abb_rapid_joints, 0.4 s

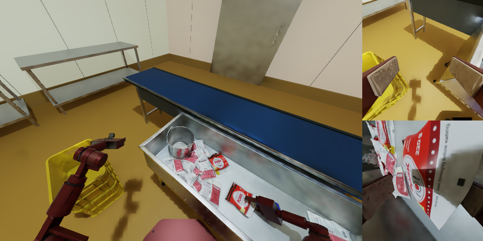R joints 107 -92 -11 -58 26 90 -44, 319 -433 57, 47 57 -67, -43 -52 -74, 74. L joints 58 88 -74 -89 6 66 -18, 600 409 321, 76 1 -64, 1 -100 -1, 74. Base. Camera 129 0 932, 73 0 -68, 0 -100 0
T_ROB_R: MoveAbsJ [106.5,-91.7,-10.8,-57.9,25.8,90.0,-43.9], vmax, fine, tool0;
T_ROB_R: g_MoveTo 73.9;
T_ROB_L: MoveAbsJ [58.2,88.2,-74.1,-88.9,6.1,65.8,-18.0], vmax, fine, tool0;
T_ROB_L: g_MoveTo 74.0;
Set_base [0.0,0.0,0.0];

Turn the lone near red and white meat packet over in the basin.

T_ROB_R: MoveAbsJ [106.0,-89.9,-9.8,-55.1,25.8,89.5,-45.5], vmax, fine, tool0;
